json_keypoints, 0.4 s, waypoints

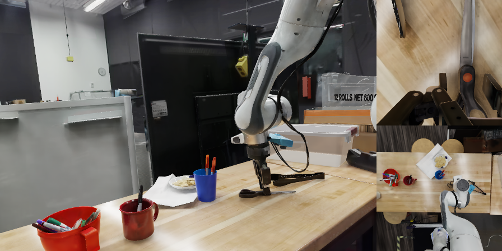R 455 -187 23, -8 -9 -99, -74 67 0, 46. Camera -32 532 350, 77 -63 -11, -64 -77 -7
{"arm": {"points": [464.7, -176.0, 142.2, 479.2, -208.7, 23.1, 430.5, -164.8, 23.2]}}

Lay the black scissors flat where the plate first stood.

{"arm": {"points": [462.8, -172.8, 181.9, 477.1, -205.3, 62.7, 428.9, -161.8, 62.8]}}
